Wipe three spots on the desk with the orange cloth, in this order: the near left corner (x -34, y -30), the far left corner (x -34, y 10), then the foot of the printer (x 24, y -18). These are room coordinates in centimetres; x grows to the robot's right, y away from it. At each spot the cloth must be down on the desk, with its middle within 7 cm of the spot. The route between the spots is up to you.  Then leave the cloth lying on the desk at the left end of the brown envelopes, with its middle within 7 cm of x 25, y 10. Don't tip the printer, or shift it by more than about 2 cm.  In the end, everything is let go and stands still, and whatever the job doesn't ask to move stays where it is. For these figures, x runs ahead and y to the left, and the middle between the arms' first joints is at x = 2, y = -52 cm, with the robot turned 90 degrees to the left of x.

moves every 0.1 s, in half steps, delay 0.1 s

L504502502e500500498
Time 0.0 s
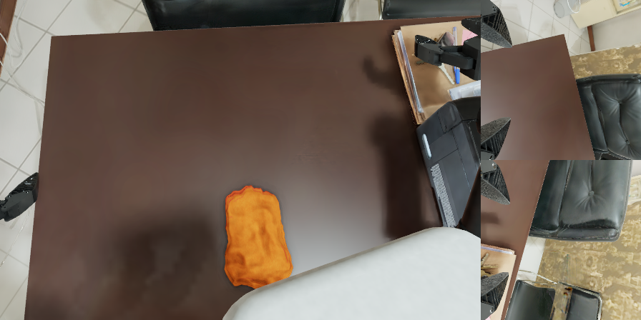C573 R594663365475558577594496533093e588651244 L405664299527559576594501466093e436653191

L513510511498504504500e497498494
L530520519499508510500e493494491
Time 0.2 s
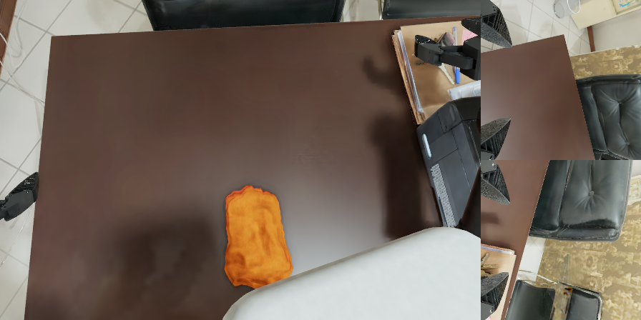C573 R594663365475558577594496533093e588651244 L405665300526559576594502466093e436653190

L549530527497512514500e490492483
L569540532497516514500e486490479
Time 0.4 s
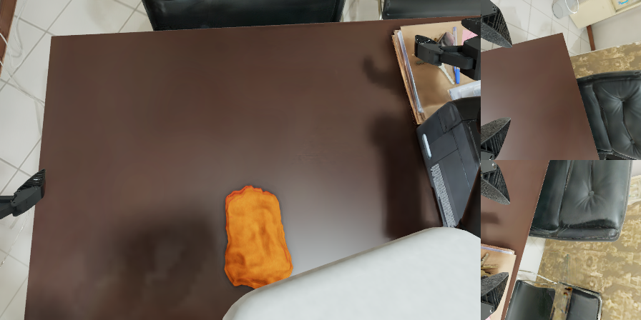C573 R594663365475558577594496533093e588651244 L409667303525561575593507463093e435652189

L590548534500520516500e484486475
L611558528500522516500e483484471
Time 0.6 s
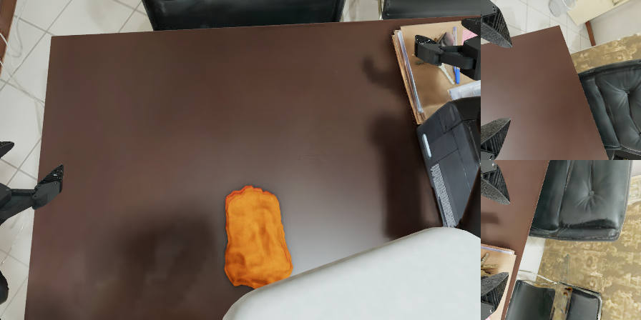C573 R594663365475558577594496533093e588651244 L416671307526562574590513458093e434651187

L632566518499524514500e481482470
L653570504499526512500e479478468
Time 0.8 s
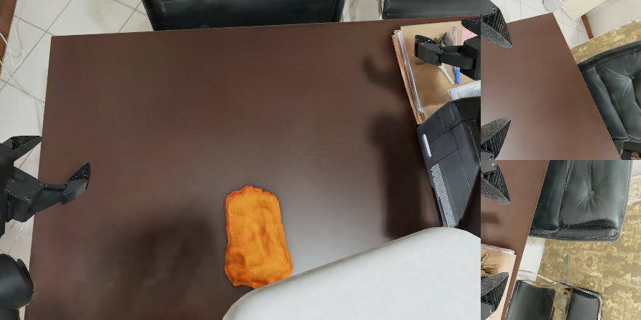C573 R594663365475558577594496533093e588651244 L428677310527563573586518452093e432649184

L669574482501526506500e478476464
L681574461500526500500e480474462
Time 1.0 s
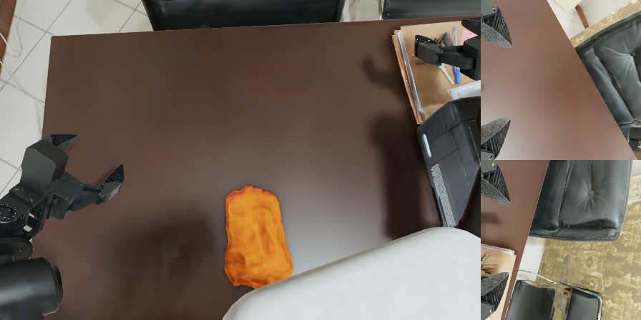C573 R594663365475558577594496533093e588651244 L444683310531563571581522445093e430647181

L683574436498522496500e480472462
L683566416497520492500e480470462
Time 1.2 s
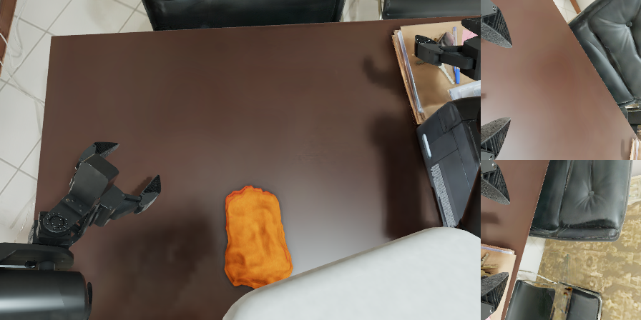C573 R594663365475558577594496533093e588651244 L461690305536563569577522440093e428645177

L677558395495518488500e480468462
L663548380493512487500e480468464
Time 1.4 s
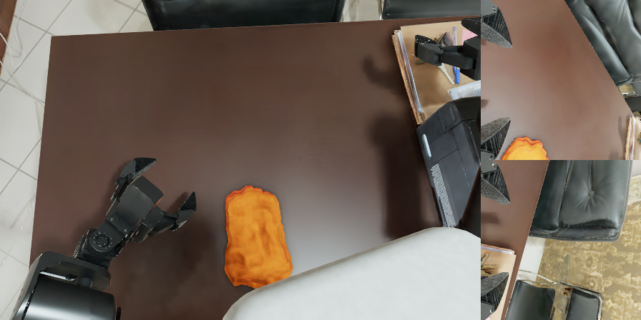C573 R594663365475558577594496533093e588651244 L478696296541562567575519436093e426642174

L648536371491508485500e483468465
L632526369488506483500e483468469
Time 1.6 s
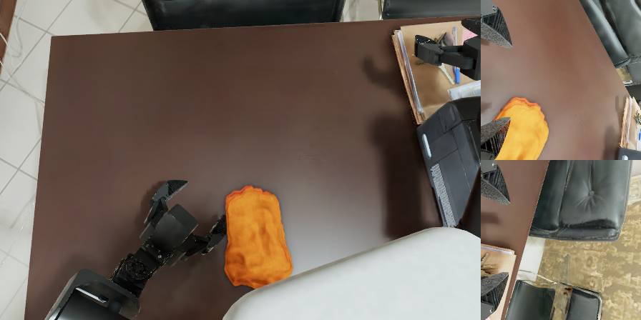C573 R594663365475558577594496533093e588651244 L492699285545561565574514435093e424639170

L609516375489504485500e485470473
L586510387487502487500e486472477
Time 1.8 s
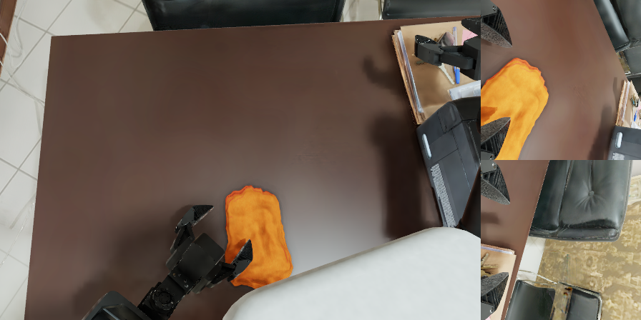C573 R594663365475558577594496533093e588651244 L503701273549561563574509434093e423636168

L567504403487500489500e488478483
L547500427491500493500e491482487
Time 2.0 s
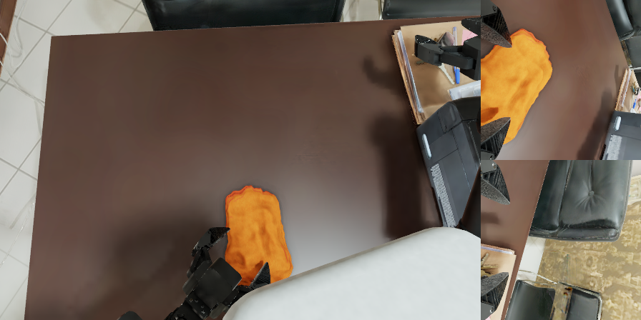C573 R594663365475558577594496533093e588651244 L509702264551562560575503434093e421634166

L530498453495500494500e495488490
L512500479e498494496
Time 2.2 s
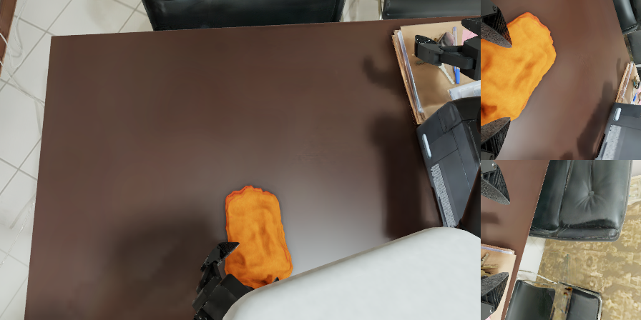C573 R594663365475558577594496533093e588651244 L512701259552562559575501434093e421632165

L503500494
hold
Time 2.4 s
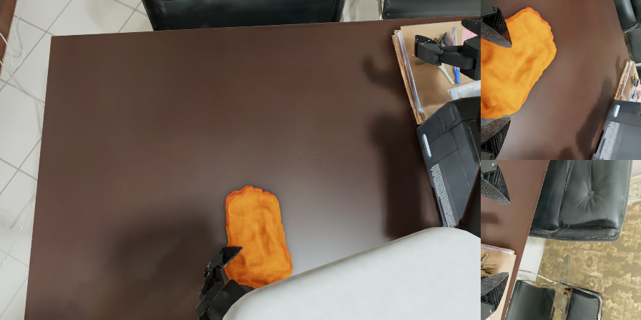C573 R594663365475558577594496533093e588651244 L513701258552561559575500434093e421632165

hold
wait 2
L497504494498500500461
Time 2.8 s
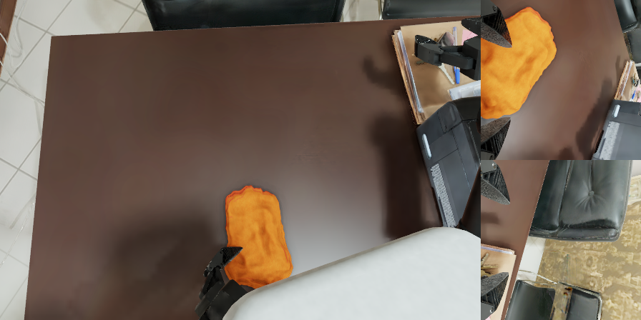C573 R594663365475558577594496533093e588651244 L513701258552561559575500434093e421632165

L497506492498500500461
L495508492500500502466
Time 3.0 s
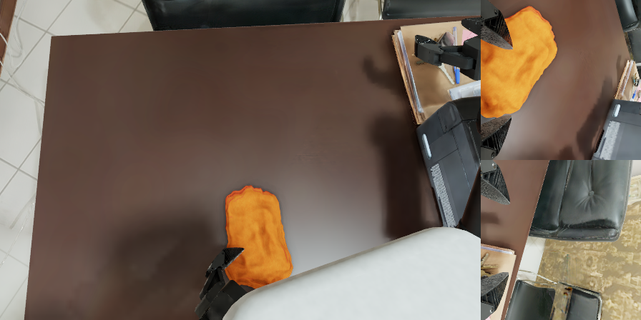C573 R594663365475558577594496533093e588651244 L513702257552562559575499434072e421632165

L493508495500500502482
L495510492500502500495
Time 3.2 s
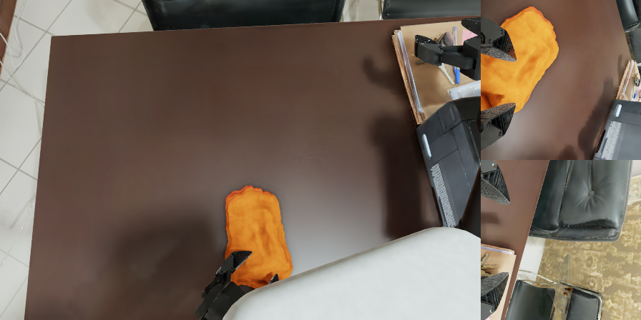C573 R594663365475558577594496533093e588651244 L512702257552562559575500434057e420631165

L495508492
L493510493
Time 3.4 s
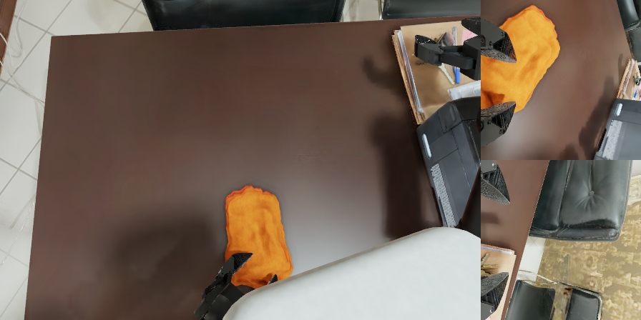C573 R594663365475558577594496533093e588651244 L512703256553562559574500433055e420631165

L495508494
L496508498
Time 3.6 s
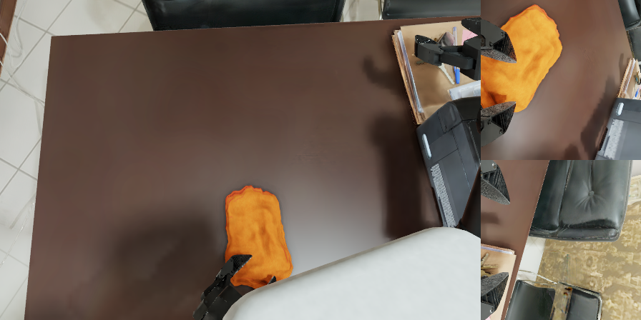C573 R594663365475558577594496533093e588651244 L512704255553562558574500433054e419630165

L498510500
L498512500
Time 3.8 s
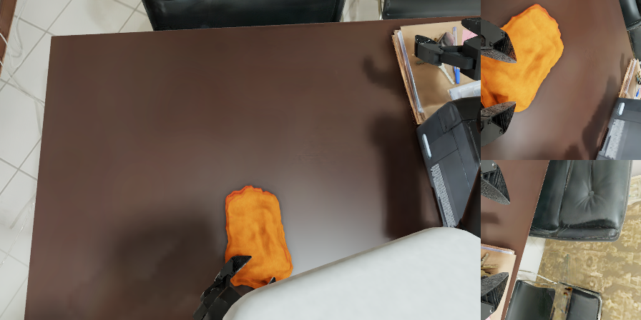C573 R594663365475558577594496533093e588651244 L511705255553562558574500433054e419630165

L498510502
L500508502
